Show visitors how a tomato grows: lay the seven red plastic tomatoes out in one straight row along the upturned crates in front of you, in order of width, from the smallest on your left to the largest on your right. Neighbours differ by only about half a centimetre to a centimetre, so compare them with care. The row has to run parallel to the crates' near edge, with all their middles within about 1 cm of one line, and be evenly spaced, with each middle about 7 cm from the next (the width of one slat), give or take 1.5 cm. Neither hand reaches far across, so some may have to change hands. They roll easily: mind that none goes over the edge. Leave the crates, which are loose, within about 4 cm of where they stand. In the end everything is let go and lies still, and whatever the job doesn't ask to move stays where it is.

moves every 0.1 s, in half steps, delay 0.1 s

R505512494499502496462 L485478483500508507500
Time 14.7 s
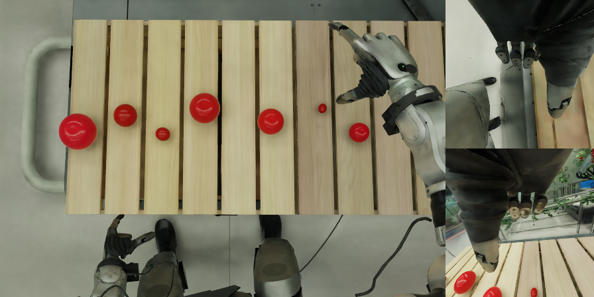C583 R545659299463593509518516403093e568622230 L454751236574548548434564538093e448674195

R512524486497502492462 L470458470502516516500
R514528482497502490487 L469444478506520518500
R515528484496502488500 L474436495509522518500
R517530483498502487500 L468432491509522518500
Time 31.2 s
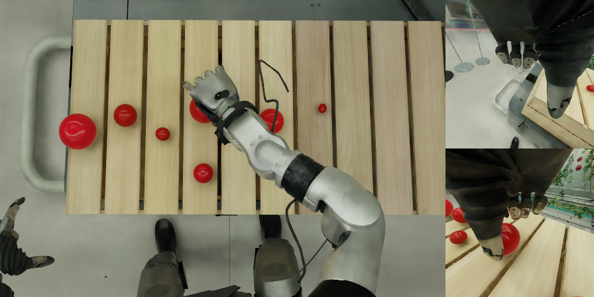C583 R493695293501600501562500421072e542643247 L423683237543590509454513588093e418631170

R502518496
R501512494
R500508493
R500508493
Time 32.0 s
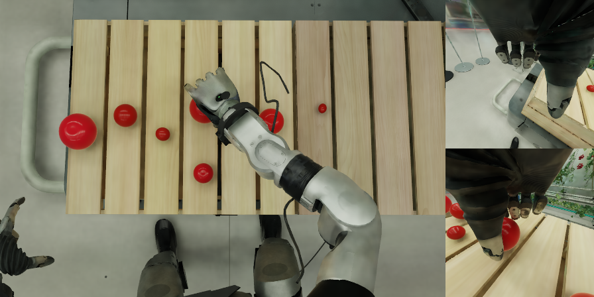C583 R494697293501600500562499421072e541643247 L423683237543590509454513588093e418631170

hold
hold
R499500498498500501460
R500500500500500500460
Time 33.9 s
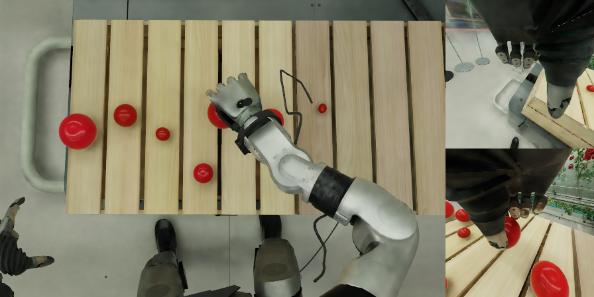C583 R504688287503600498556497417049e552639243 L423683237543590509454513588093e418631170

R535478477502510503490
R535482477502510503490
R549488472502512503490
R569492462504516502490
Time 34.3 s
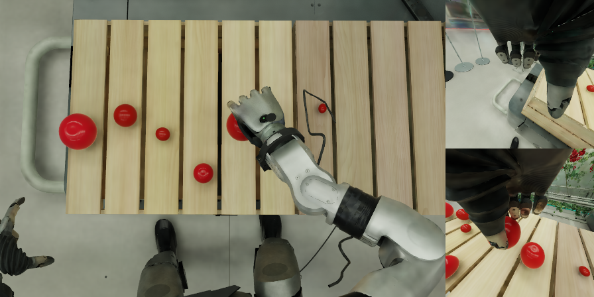C583 R512686281502600497550497413049e560637237 L423683237543590509454513588093e418631170

R541488478505510504490
R539490479504510502490
R550494473504512502490
R569498462503516500490
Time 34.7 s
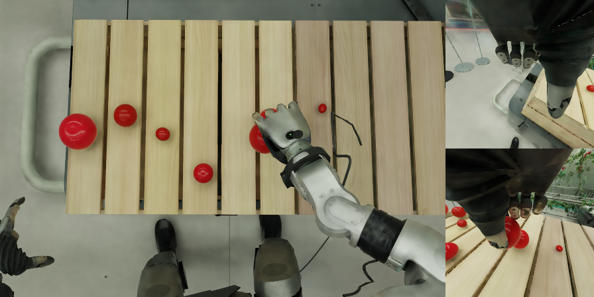C583 R522686275502600498543498410049e566633230 L423683237543590509454513588093e418631170

R542494476504510502490
R542496479504510502490
R552502472502512503490
R569510462500514500490
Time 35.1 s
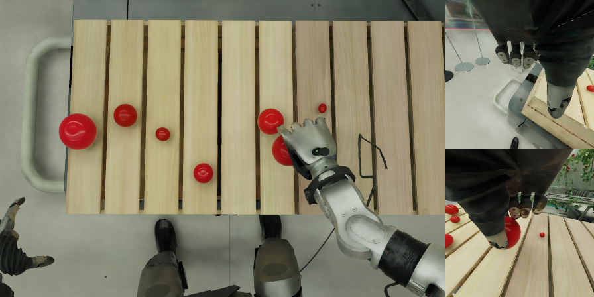C583 R532686270501600499535498407049e570628223 L423683237543590509454513588093e418631170

R542502476501510502490
R536510481503508500490
R536518481503508500490
R542524476500508500490
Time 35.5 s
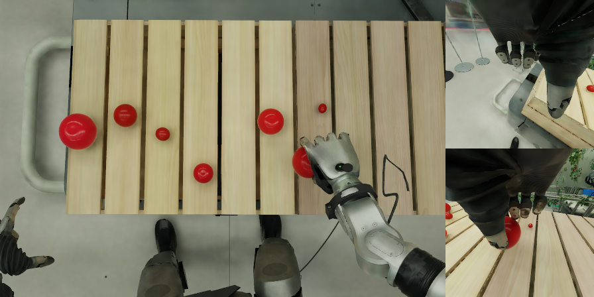C583 R539688265500600499529499404049e572624218 L423683237543590509454513588093e418631170

R534518485499506498490
R523520491
R517524493
R513528491499504498490
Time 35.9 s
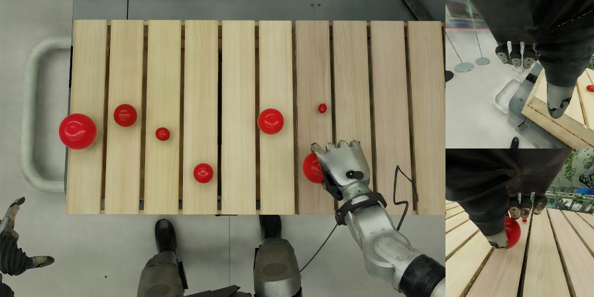C583 R544691263500600499526500403049e572624216 L423683237543590509454513588093e418631170

R511524492
R510518493
R510516493
R508518494
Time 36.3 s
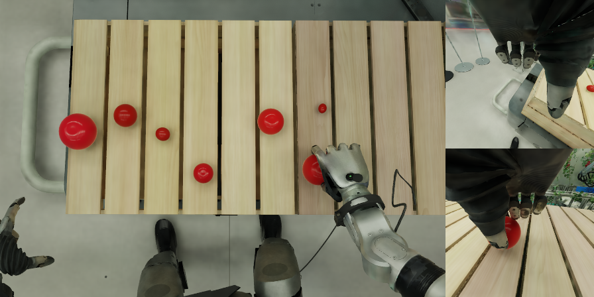C583 R544694263499600499524500403049e572627216 L423683237543590509454513588093e418631170

R508520494
R508518494
R507512492
R507508492
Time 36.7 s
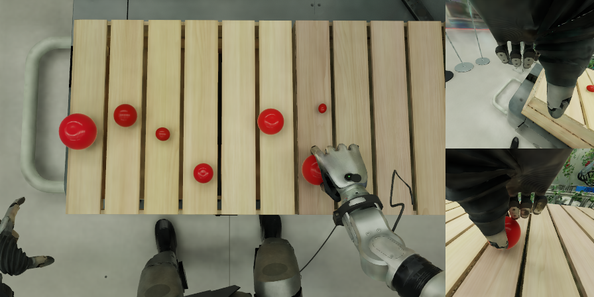C583 R544696263499600500524500403049e572629216 L423683237543590509454513588093e418631170

R505504494
R505504494
R505504494
R505504494
R505504494
R504504495
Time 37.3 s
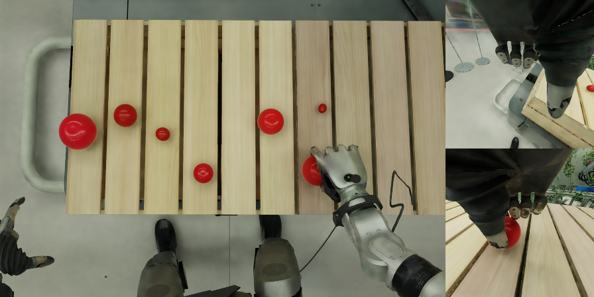C583 R545697262500600499525499403049e572629216 L423683237543590509454513588093e418631170

R503502498
hold
hold
R502500499500500500521
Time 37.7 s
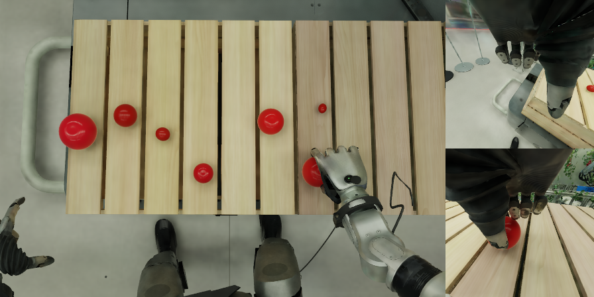C583 R545697262500600499525499403049e572629216 L423683237543590509454513588093e418631170

R502498499500500500521
R500480500500500500516
R497460502
R487458509500498500500
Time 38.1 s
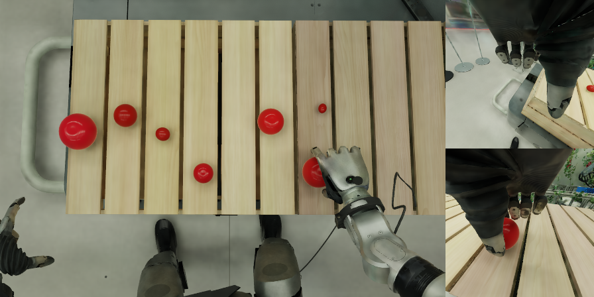C583 R546695262501600499526499403063e572627216 L423683237543590509454513588093e418631170

R477468517
R460480534500494503500
R448484548500492503500
R447488546498490501500
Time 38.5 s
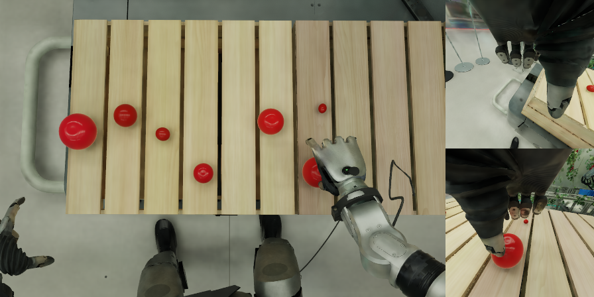C583 R541690266501600500529500404063e572625218 L423683237543590509454513588093e418631170

R453496544496490498500
R451500545498490497500
R453502544499490498500
R468504531499494498500
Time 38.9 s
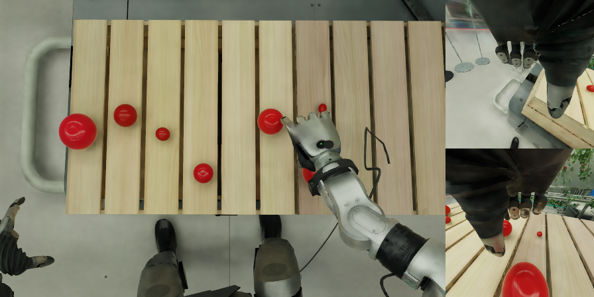C583 R531688275500600499535500406063e569631225 L423683237543590509454513588093e418631170

R476504528499494498500
R475502526
R475500526502494499500
R478500521
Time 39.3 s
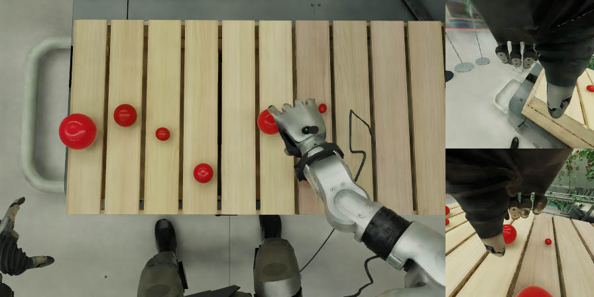C583 R526690280501600499538498407063e566634230 L423683237543590509454513588093e418631170

R481500519500496500500
R483498517
R482496516501496502500
R482496516
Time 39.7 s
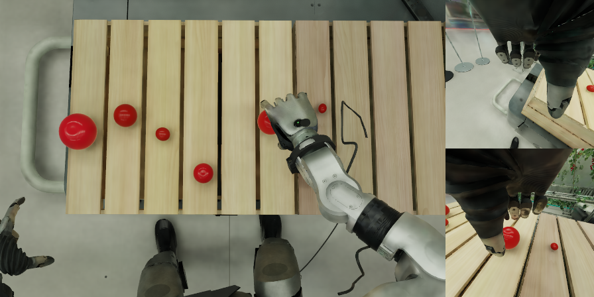C583 R524691282501600498539498408063e564636232 L423683237543590509454513588093e418631170

R485494513
R487496512
R488496511503496500500
R490496510
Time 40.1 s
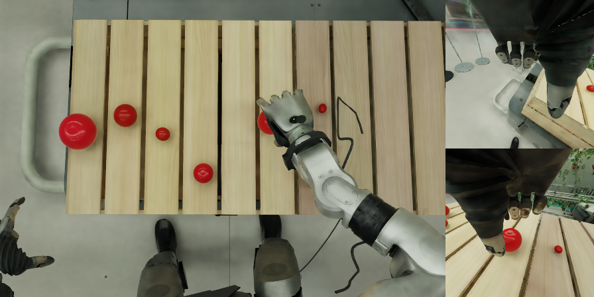C583 R522691284501600498540498408063e563637233 L423683237543590509454513588093e418631170

R492494506
R490492507
R490490507
R490490507
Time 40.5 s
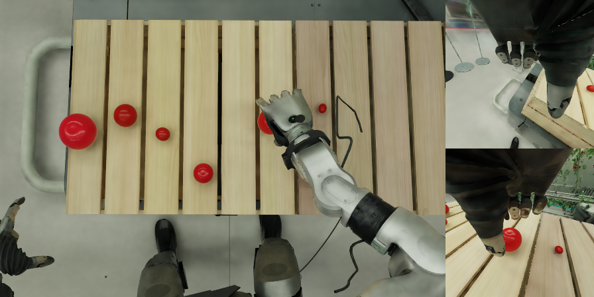C583 R522691284502600498541497409063e562637234 L423683237543590509454513588093e418631170

R494494505
R495494504
R497496502
R497496502
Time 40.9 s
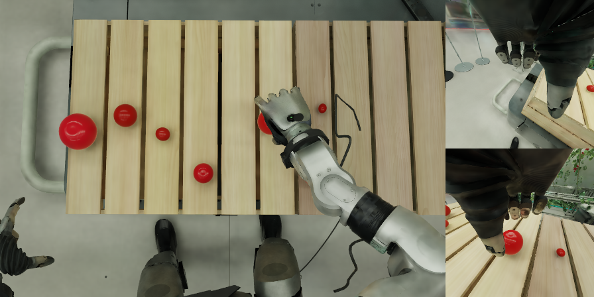C583 R522691284501600499541498409063e562637234 L423683237543590509454513588093e418631170

hold
hold
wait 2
R504514502
R507524502
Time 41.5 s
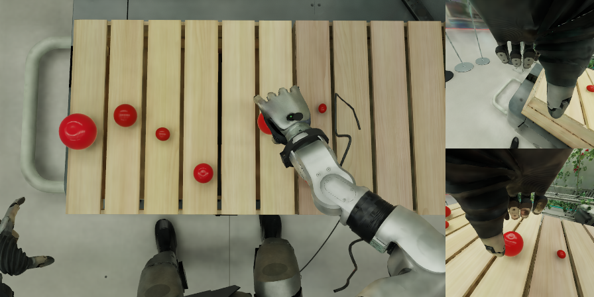C583 R521691285501600499542499409063e562637234 L423683237543590509454513588093e418631170

R511530505
R512528503
R511526502
R508522501
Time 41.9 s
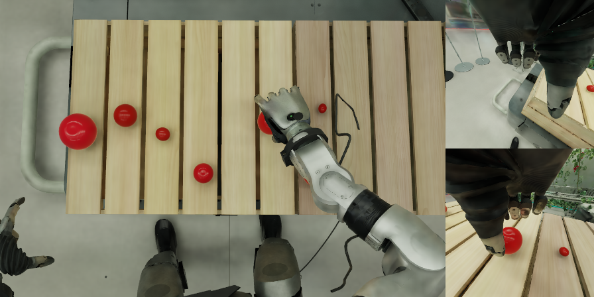C583 R522694286500600500542499409063e561639234 L423683237543590509454513588093e418631170

R508522501
R508520501
R508518501
R506512501
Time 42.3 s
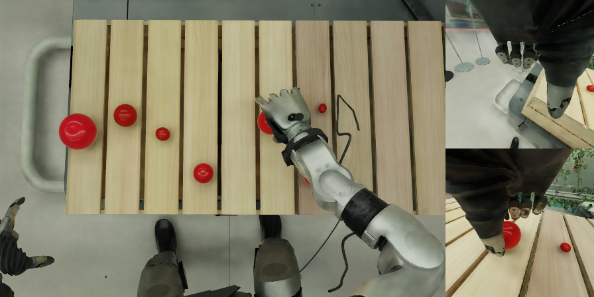C583 R523698286501600499541499409063e560640234 L423683237543590509454513588093e418631170

R504508499
R502504499
R502504499
R503504498
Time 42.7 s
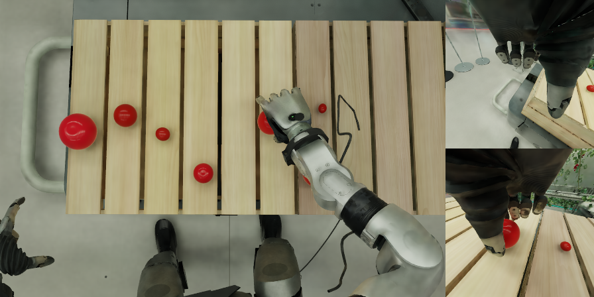C583 R523698286501600499542499409063e560641235 L423683237543590509454513588093e418631170

R503504498
hold
hold
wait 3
R500500500500500500460
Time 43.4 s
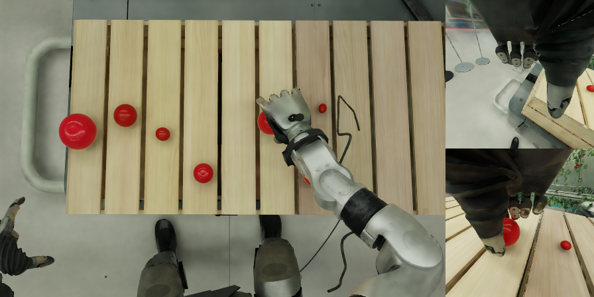C583 R523699286501600499542499409063e559641235 L423683237543590509454513588093e418631170

R500500500500500500460
R500500500500500500460
R500500500498500501460
R500500500500500500460
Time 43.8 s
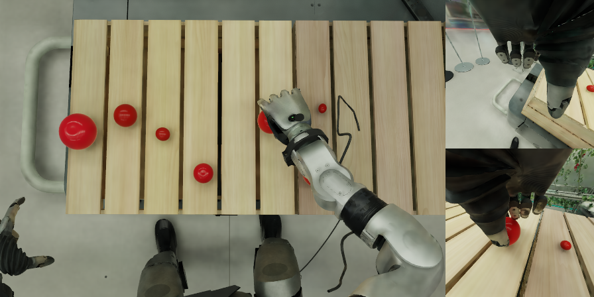C583 R523699286501600499542499409043e559641235 L423683237543590509454513588093e418631170

R500500500500500500460
hold
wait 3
R499486498
R500472497
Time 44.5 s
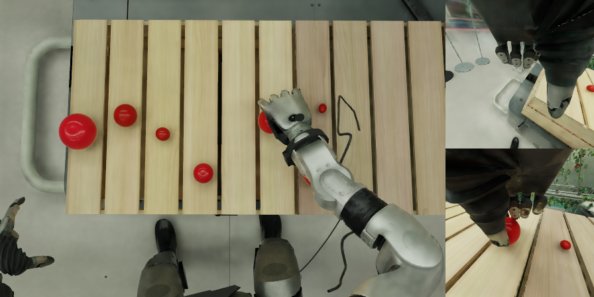C583 R523699286501600499542499409043e560640234 L423683237543590509454513588093e418631170

R501470487
R500476480
R504484455498502501490
R507486435500504503490
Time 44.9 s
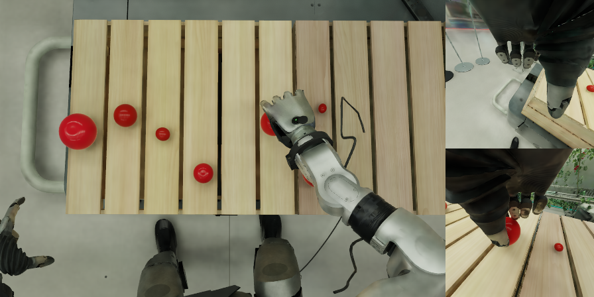C583 R524694283502600499542499409043e563638232 L423683237543590509454513588093e418631170

R506488436
R502488442
R504494448504500502490
R505498449
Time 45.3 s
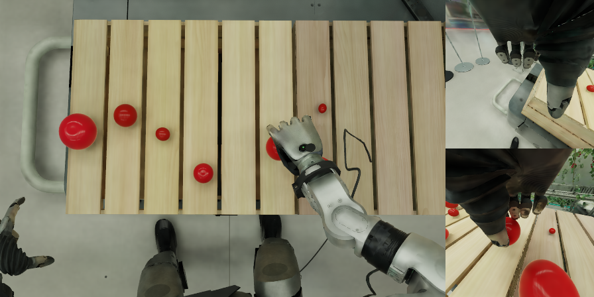C583 R527693271501600498540498408043e567635226 L423683237543590509454513588093e418631170

R502498459503500500490
R500500470
R499504476
R502510479
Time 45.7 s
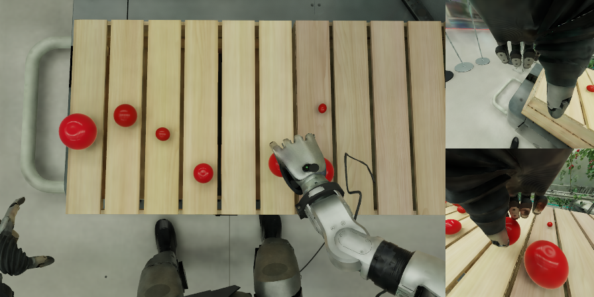C583 R527693265500600499539499408043e569634222 L423683237543590509454513588093e418631170

R503516483
R500518490
R500516493
R500516493
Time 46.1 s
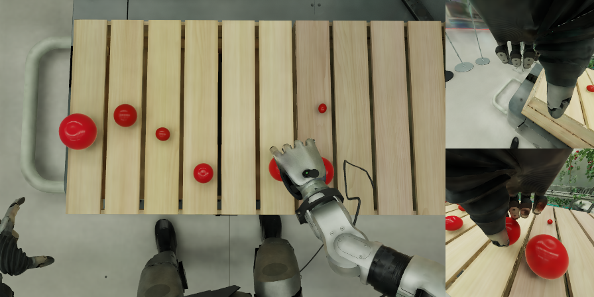C583 R528695263500600499539499408043e569635221 L423683237543590509454513588093e418631170

R498518494
R498522494
R498518494
R500510493
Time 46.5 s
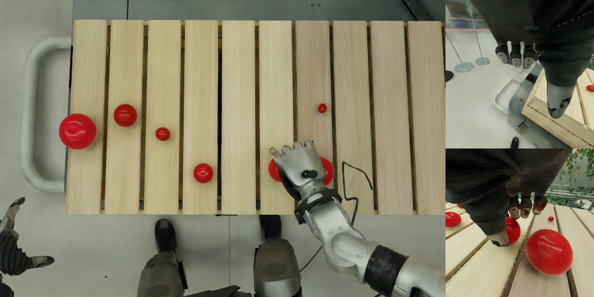C583 R528697263500600499539499408043e568636221 L423683237543590509454513588093e418631170

R498506494
R498504494
R498504494
R498504494
R499504496
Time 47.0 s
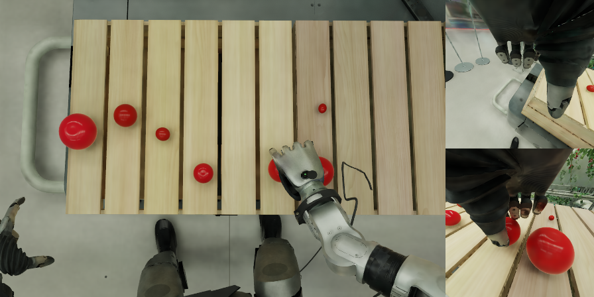C583 R528698263501600499539499408043e568637221 L423683237543590509454513588093e418631170

R499504496
R500502497
hold
hold
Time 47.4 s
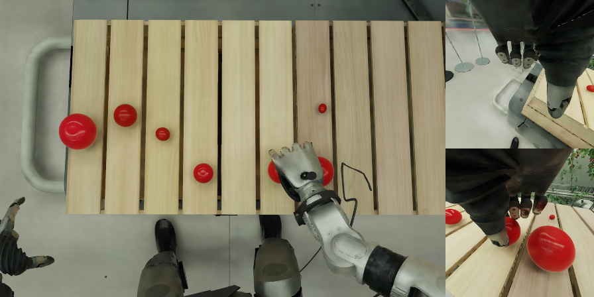C583 R528698262501600499539499408043e568637220 L423683237543590509454513588093e418631170

hold
R500500500500502500518
R500498500500502500518
R501482502500502500514
R501464502
R506462515
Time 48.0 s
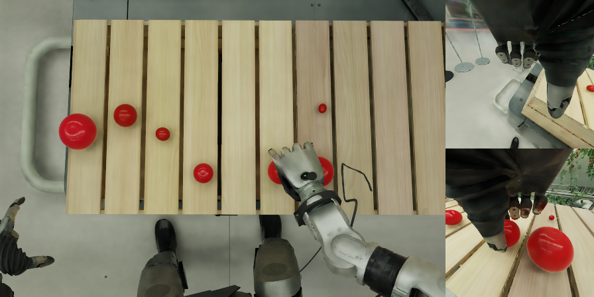C583 R528697263501600499539499408054e569636220 L423683237543590509454513588093e418631170

R511470525498506501500
R521482546498510501500
R532486564498512501500
R542490574498514501500
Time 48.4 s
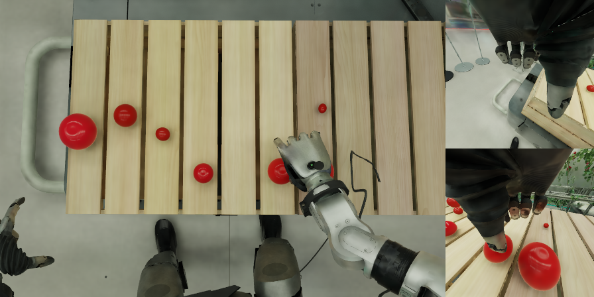C583 R530692268501600500537499407054e569633222 L423683237543590509454513588093e418631170

R544494574498514501500
R543500572498514501500
R537502567498512501500
R533502555498512501500
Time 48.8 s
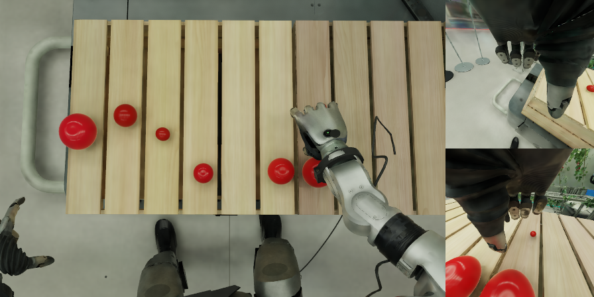C583 R536692281501600499531499405054e568633227 L423683237543590509454513588093e418631170

R529504546500510500500
R523504538501508502500
R519504533501508502500
R515504527500506500500
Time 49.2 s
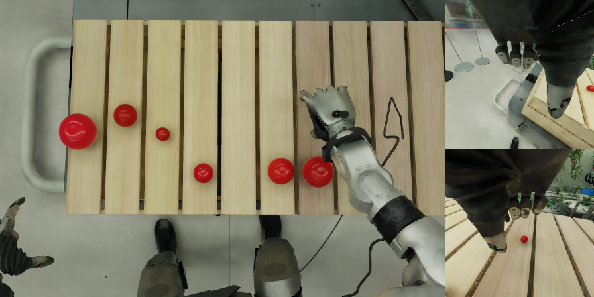C583 R540693288501600499527499404054e565635230 L423683237543590509454513588093e418631170

R512502523501506502500
R511500522
R509498518
R506500515
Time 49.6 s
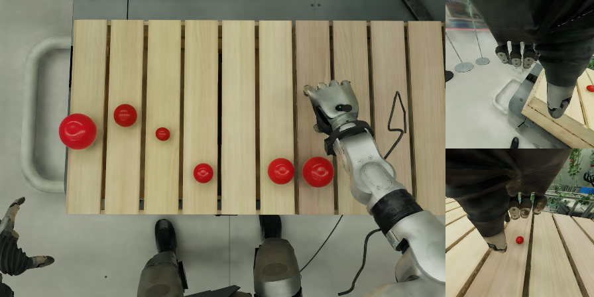C583 R542695290502600498525498403054e564636232 L423683237543590509454513588093e418631170

R505504514
R504504512501504502500
R502498513
R503494510
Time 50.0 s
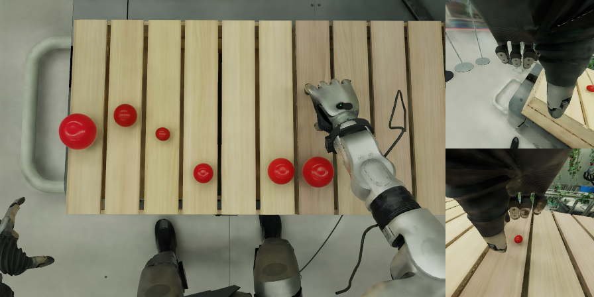C583 R543696291501600498525498403054e563637233 L423683237543590509454513588093e418631170

R502492509
R502492509
R502492509
R502494509
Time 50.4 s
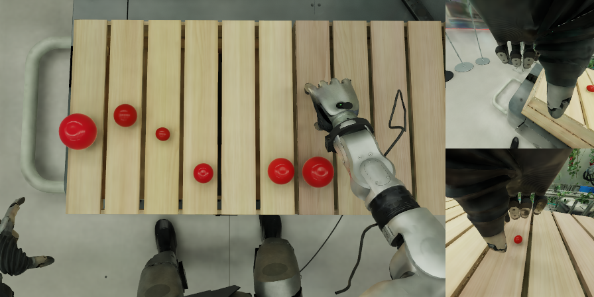C583 R543696291501600498525498403054e563637233 L423683237543590509454513588093e418631170

R501496504
R500496503
hold
hold
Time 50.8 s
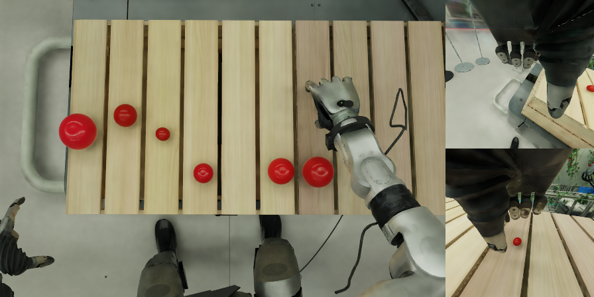C583 R543696292501600499524499403054e563637233 L423683237543590509454513588093e418631170

hold
hold
R510512503500500500481
R515522504500500500481
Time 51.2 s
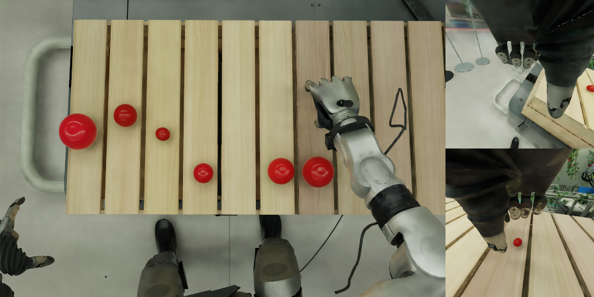C583 R543696292500600499524499403051e562637233 L423683237543590509454513588093e418631170

R518526504500500500492
R514524499
R511520502
R510518500
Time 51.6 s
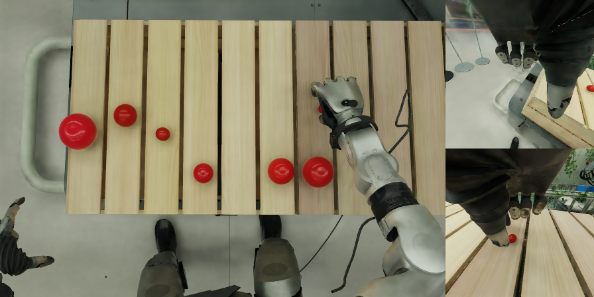C583 R545699293499600499522499403038e561639234 L423683237543590509454513588093e418631170

R510520500
R509520498
R509518498
R508512497
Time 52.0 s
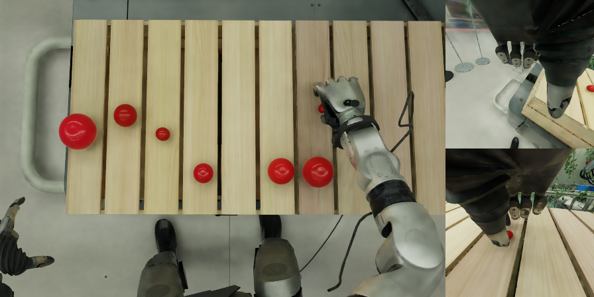C583 R547702294499600499522500403038e559640235 L423683237543590509454513588093e418631170

R505508496
R500506497
R498506497
R498506497
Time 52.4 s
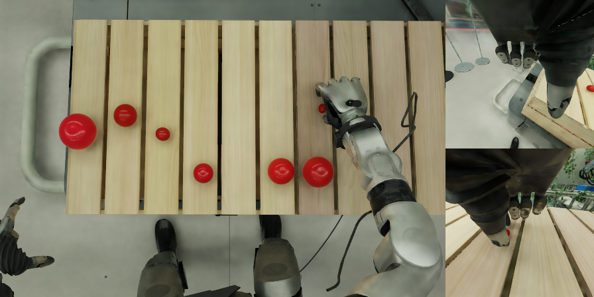C583 R548702294500600499522499402038e559640236 L423683237543590509454513588093e418631170

R498506497
R498504497
hold
hold
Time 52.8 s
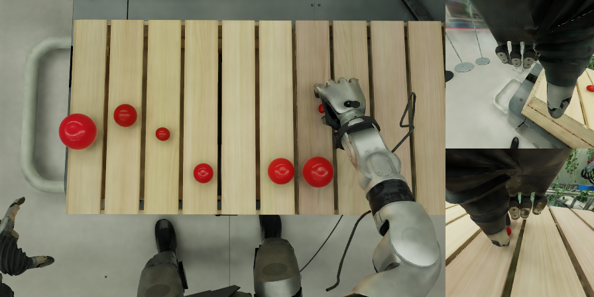C583 R547703294500600499523499403038e559641236 L423683237543590509454513588093e418631170

hold
R500502500502500499495
R497506500500500500495
R499506498500500500495
R500504497499502498495
R499502498499500498495
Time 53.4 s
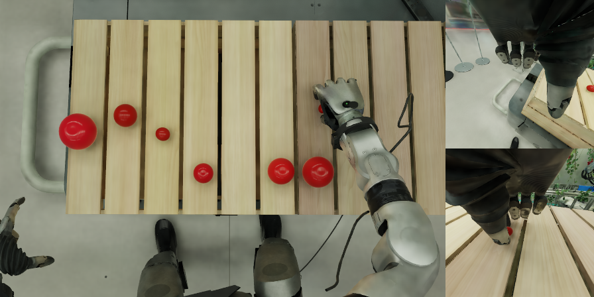C583 R547703294500600500524500403030e559641236 L423683237543590509454513588093e418631170

R500502497499500498495
R503502498499500498495
R503502498498500501495
R503502498498502501495
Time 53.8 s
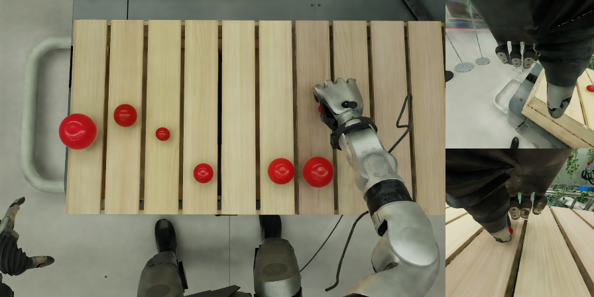C583 R547703294501600500524499403022e558641236 L423683237543590509454513588093e418631170

R502502499500500500495
R500500500500502500495
R498500501500500500495
R497500500500500500495
